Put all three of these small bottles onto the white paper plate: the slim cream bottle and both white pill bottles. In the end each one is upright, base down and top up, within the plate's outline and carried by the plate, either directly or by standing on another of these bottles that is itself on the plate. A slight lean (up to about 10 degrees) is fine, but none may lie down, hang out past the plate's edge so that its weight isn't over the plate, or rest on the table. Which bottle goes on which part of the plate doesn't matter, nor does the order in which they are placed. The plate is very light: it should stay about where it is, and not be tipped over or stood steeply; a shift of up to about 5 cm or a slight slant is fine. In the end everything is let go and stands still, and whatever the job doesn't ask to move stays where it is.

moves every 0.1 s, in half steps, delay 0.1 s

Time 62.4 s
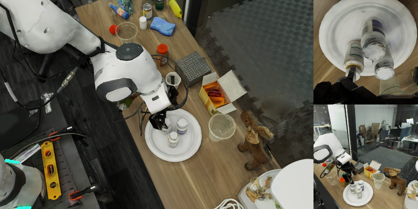C565 R513706333534593484544499590081e406574330

R419446473502504512500
R433478477502506512500
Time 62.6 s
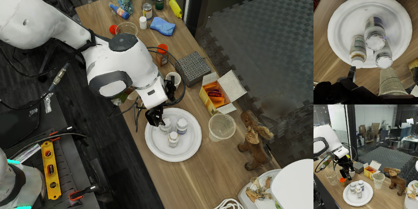C565 R510698333534593485544499590081e400569327

R452498482502506510500
R466502483501506508500
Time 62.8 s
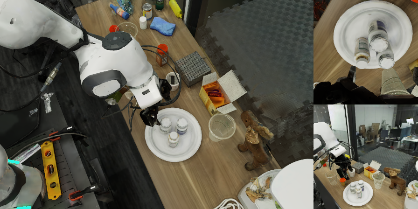C565 R507696332533593485544499590081e397567324

R473502487501504508500
R475500490501504508500
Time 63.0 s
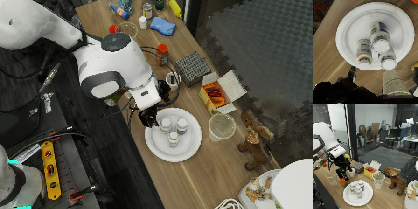C565 R506697331532593485544499590081e397566324

R479498495503504507500
R483498500502502506500
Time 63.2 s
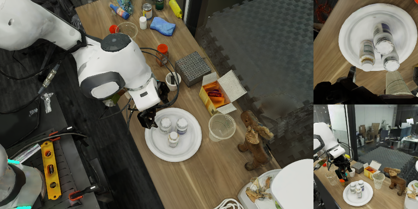C565 R504697330531594484545500589081e397566323

R490498502
R496500501
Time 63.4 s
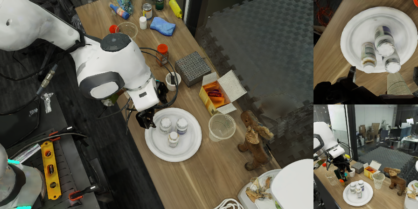C565 R503697330529594485546500589081e397565322

hold
hold
